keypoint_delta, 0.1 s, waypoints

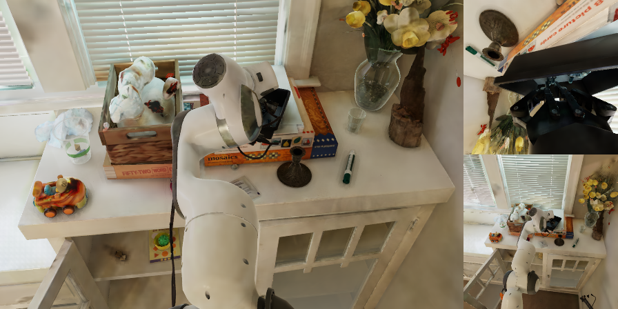R 80 633 815, 35 71 61, -86 -1 51, 20. Camera 1170, 0 71 71, 100 0 0

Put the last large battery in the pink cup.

R501505499513496494507497502
